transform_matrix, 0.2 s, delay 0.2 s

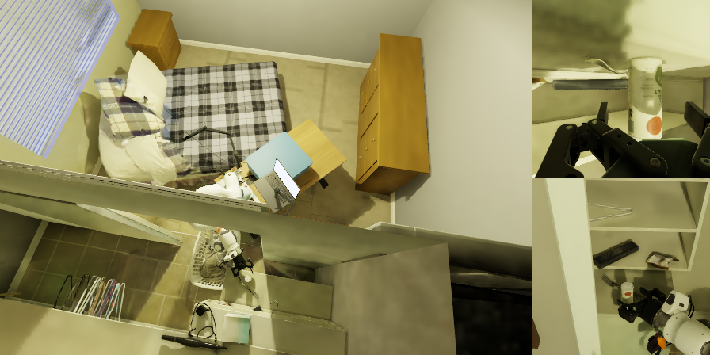R 643 -287 867, 95 -12 -30, 13 99 1, 87. Camera 726 -186 2770, -29 21 -93, 58 81 0
matrix: -0.298 0.127 0.946 0.643 0.048 0.992 -0.118 -0.287 -0.953 0.010 -0.302 0.867; gripper: 0.087

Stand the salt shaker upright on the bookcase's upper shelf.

matrix: -0.296 0.140 0.945 0.661 0.047 0.990 -0.132 -0.288 -0.954 0.005 -0.300 0.861
